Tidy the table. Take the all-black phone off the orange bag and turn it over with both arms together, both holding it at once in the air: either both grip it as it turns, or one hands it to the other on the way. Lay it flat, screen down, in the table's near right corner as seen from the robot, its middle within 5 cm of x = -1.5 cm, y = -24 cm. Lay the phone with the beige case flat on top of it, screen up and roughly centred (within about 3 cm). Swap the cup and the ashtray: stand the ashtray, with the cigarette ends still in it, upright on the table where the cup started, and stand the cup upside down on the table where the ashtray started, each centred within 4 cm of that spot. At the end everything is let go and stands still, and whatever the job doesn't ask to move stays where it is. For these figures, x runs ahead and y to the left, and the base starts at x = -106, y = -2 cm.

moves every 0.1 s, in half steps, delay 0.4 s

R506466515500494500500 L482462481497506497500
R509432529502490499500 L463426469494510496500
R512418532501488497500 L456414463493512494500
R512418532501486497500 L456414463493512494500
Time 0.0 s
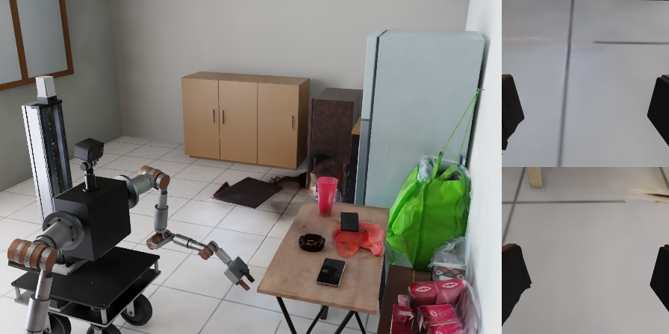C520 R418873590568568474465499406072e295825634 L501873809569569476467499405072e379824857 E500512

R514418531501486497500 L456414461494512496500
R514418531502488499500 L458412460493512494500
R514416531502488499500 L458412460493512494500
R514414531501488497500 L458414460494512496500
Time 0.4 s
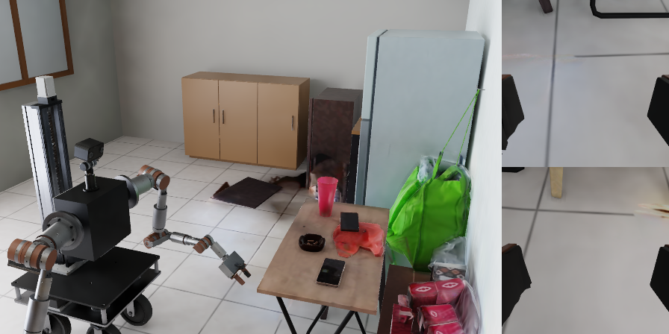C520 R420860597570569480473499404072e296824631 L494857801569565468460497408072e376824859 E500512

R514414531501488497500 L483414432491512493500
R509448518501492497500 L477454502499506498500e911204795
R503482503e510506492 L476482515501500502500e897230778
R501464515503496501500e531522480 L455476510506510498500e962140694
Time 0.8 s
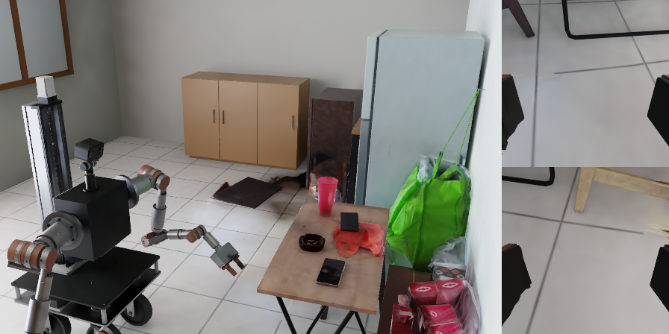C520 R422843604571569488484499401072e299822626 L485838792569560458452494413072e377823862 E500512

R510432528502490499500e541500472 L449452500499516492500e858178611
R511448517501494497500e519478487 L462456531505508496500e741228554
R511448517501494497500 L469446533502508493500e621308528
R503464514 L486452514504504494500
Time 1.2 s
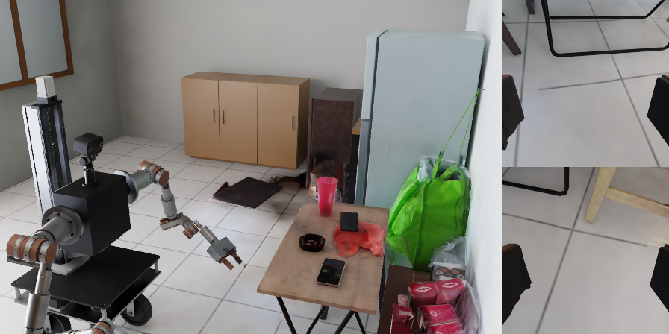C520 R424834608572569492491499400072e302816623 L482826782568555452448490415072e403804884 E500512

R509446518502492499500 L479448482496506495500
R504462516 L481454484497504499500
R509446518501492497500 L478448480495504498500
R503462514 L484456485497504499500
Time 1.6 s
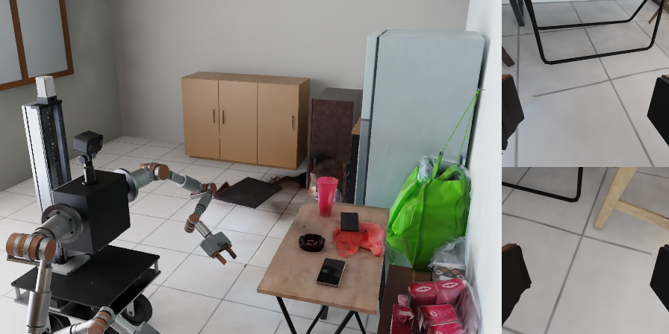C520 R427821613574567497497499400072e306810620 L474816781566552447441492420072e441767895 E500512

R507446519502494499500 L479448478497506497500
R504464516 L484456485499502498500
R509446520501494497500 L477446479495506498500
R503462514 L482456485497504499500
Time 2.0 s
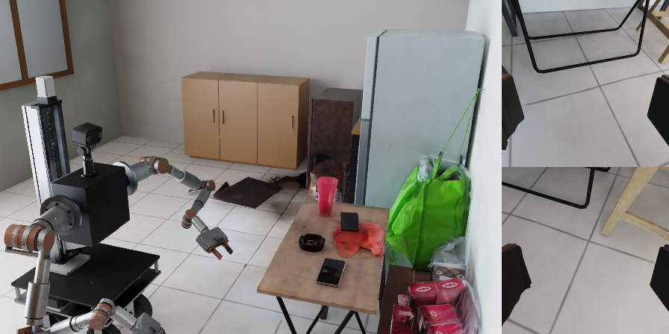C520 R427814616573568501503499400072e306802619 L470807777565549442437492422072e439762894 E500512

R507446519502492499500 L480448482497504497500
R504464516 L484458485497504499500
R511446517502494499500 L477446479495506498500
R506462515 L482458485497504499500
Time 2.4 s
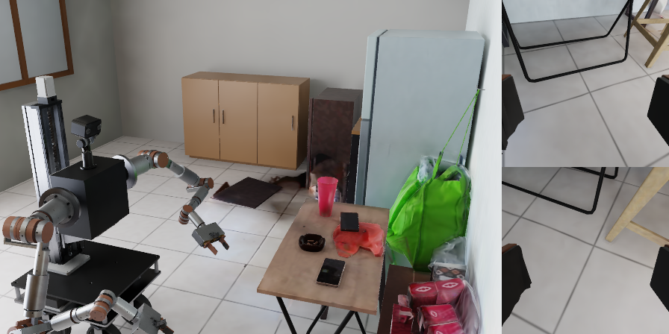C520 R428805620573568505507499400072e307793619 L466797772563546438433492426072e437758892 E500512

R510444520501492497500 L480446480497506497500
R504462516 L484458487499504498500
R509448518502494499500 L480446480497504497500
R505464513 L484458485497502499500
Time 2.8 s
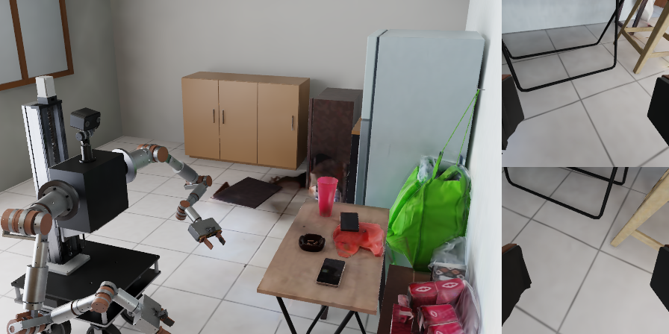C520 R429797623573568509513499401072e308785618 L461787767561543434430491429072e435754890 E500512

R509446518502494499500 L477444479497506499500
R509428531502488499500 L468424465491510493500
R510444520501492497500 L479444482497504499500
R509446518502494499500 L476442481501504502500
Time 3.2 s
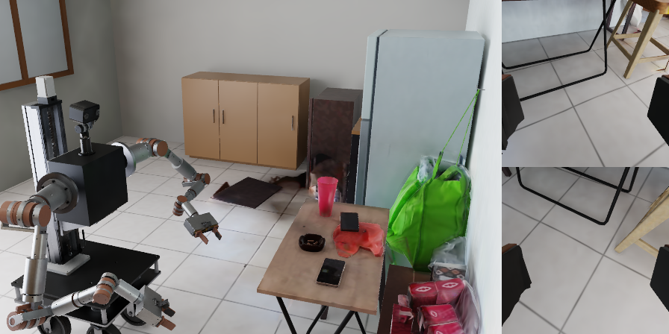C520 R430788627572568513518499402072e310776617 L457777762559540430427491433072e433750888 E500512

R509428529503490501500 L468422465492510495500
R510444520502492499500e508444488 L480444480497506499500
R510444520502492499500e510444488 L478442480502504499500
R507428530503488501500 L468420465493508494500
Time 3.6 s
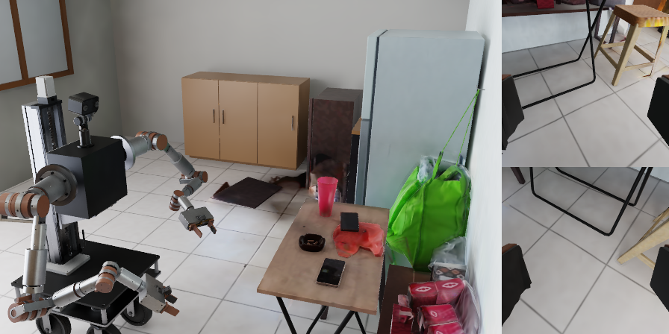C520 R432777631571568518525499403072e313766616 L451766756556536425422492437072e430745885 E500512

R510444520501494497500 L478446480497506499500
R510446520501494497500 L480444482500506500500
R509428531503488501500 L468422465492510495500
R509446518502494499500 L479444478497504499500
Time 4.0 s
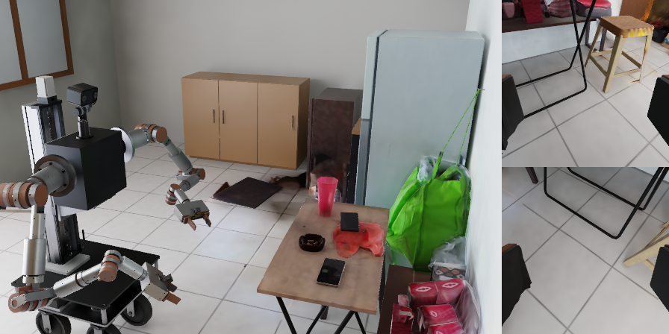C520 R433766637569568523533499405072e316755614 L445752750553531421418493443072e427740882 E500512

R510444520502494499500 L480444480500504500500
R507428531503488501500 L467420468494510496500
R515408535501486497500 L462408461489512493500
R511444519502492499500 L480446480497504499500
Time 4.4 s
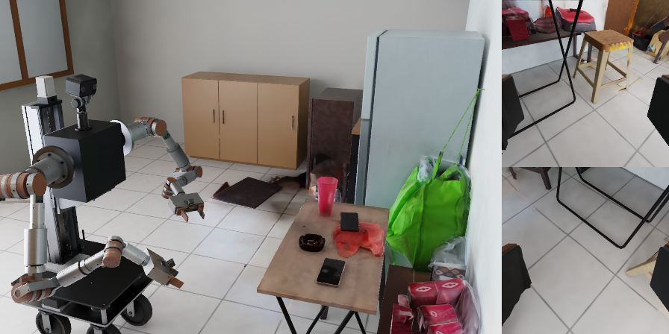C520 R436752642569567528539498408072e321743614 L438738743548527416414493449072e423734877 E500512

R510444520502492499500 L480446480500504500500
R509426531502490499500 L466422466497510497500
R515410535504488499500 L461406459494512496500
R515410535504486499500e540430492 L464406460494510496500
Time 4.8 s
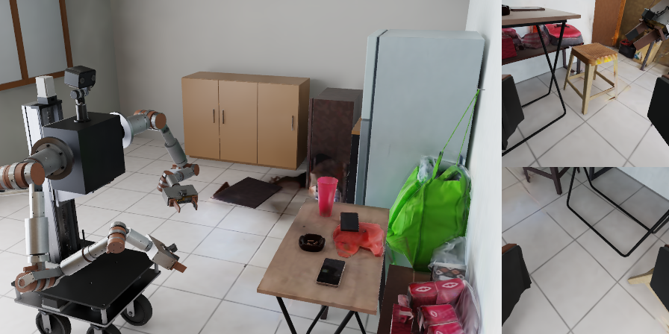C520 R437740647566568533547498412072e326734613 L432724736543521412411495455072e420730873 E500512

R513410536502486499500e540428494 L465406462495510498500
R512410534502486499500 L462406461495512498500
R515408535502486499500 L462404461496512495500
R515410535502488499500 L462404461496510495500
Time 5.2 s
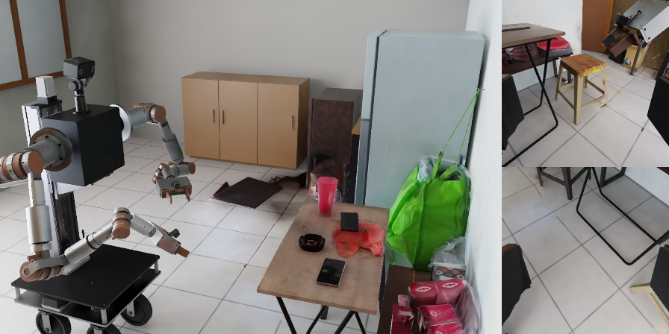C520 R439727653562568539554499416072e331722613 L424709729537517408407497462072e415725866 E500512

R514408538502488499500 L462406461497510497500
R508444523502492499500 L480444480498506501500
R505478507 L497482499
R501496502 L505502502
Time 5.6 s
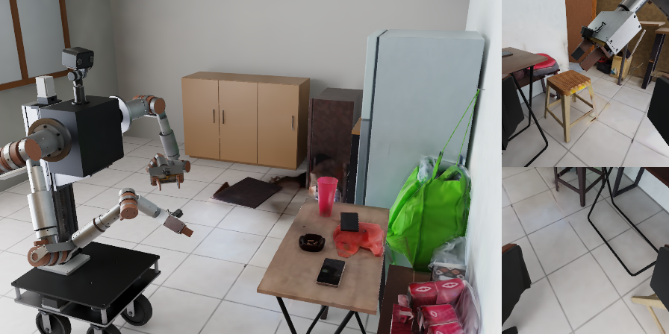C520 R441707661557568546564499423072e340707613 L414687718528509404404501472072e410718856 E500512

R501496502 L505504502
R501496502 L503502503
L503502503
L503502501
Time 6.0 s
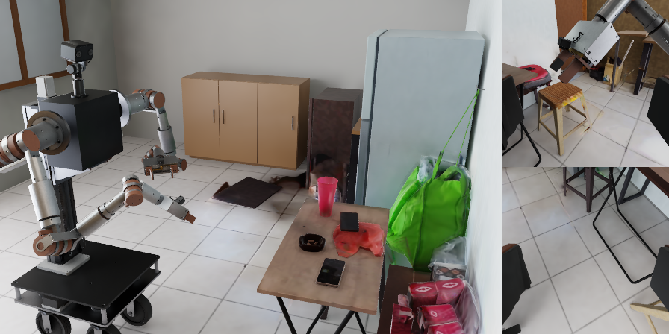C520 R442700664555567549567498426072e344700614 L411679715524507403403501476072e407715851 E500512

E500714
E500714
E500672
E500602
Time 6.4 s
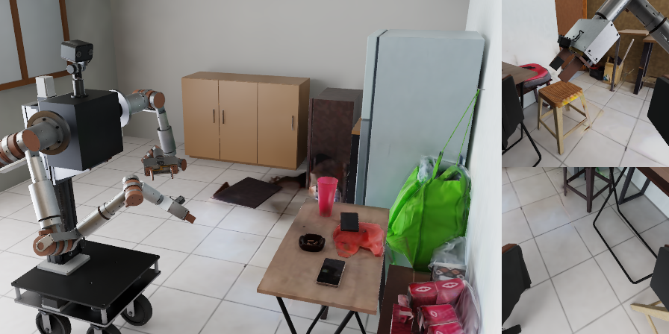C520 R442700664555567549567499426072e344700614 L411679715524508403403501476072e407715851 E500516

E500531
hold
hold
B505500501
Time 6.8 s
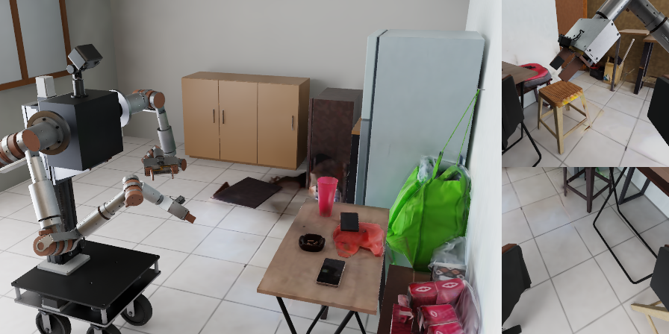C520 R442700664555567549567499426072e344700614 L411679715524508403403501476072e406715851 E500549

B510500501
B515500502
B519500503
B520499503
B520499503
